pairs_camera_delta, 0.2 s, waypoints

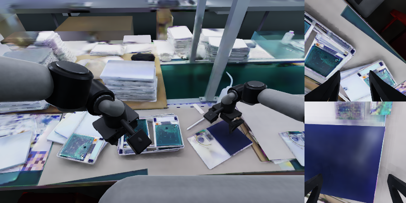R 324 107 690, 9 82 57, -43 -49 76, 90. L -92 108 444, -1 70 72, -71 50 -50, 40. Base. Camera 600, 0 -70 -71

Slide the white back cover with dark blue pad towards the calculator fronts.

R: position x=+4 y=+10 z=+6 rotation rx=-0.3 ry=+0.4 rz=+0.0 grip=-1 | L: position x=+0 y=+0 z=+0 rotation rx=+0.1 ry=+0.0 rz=+0.1 grip=+1 | base forward=+0 left=+0 turn_left=+0.0
